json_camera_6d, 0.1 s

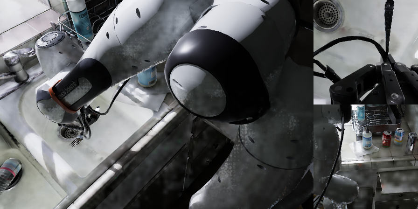R -228 68 871, 3 63 78, 95 23 -23, 4. Camera 711, -3 -63 -78
{"arm": {"position": [-0.228, 0.068, 0.871], "rotation": [0.325, -0.740, 0.588, 0.945, 0.233, -0.228], "gripper": 0.004}}

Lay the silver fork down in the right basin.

{"arm": {"position": [-0.242, 0.071, 0.889], "rotation": [0.278, -0.752, 0.597, 0.960, 0.197, -0.199], "gripper": 0.000}}
